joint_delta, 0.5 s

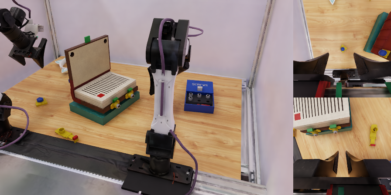R joints 3 93 61 -37 -47 -53, 325 -187 103, 21 74 -64, 92 -37 -12, 25. L joints 7 62 60 -52 4 6, 257 327 186, 58 -1 -82, -1 -100 0, 89. Camera -556 -440 623, 81 26 -52, 30 -95 0

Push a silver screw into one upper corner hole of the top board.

R506671789228734413499 L500500500500500500501
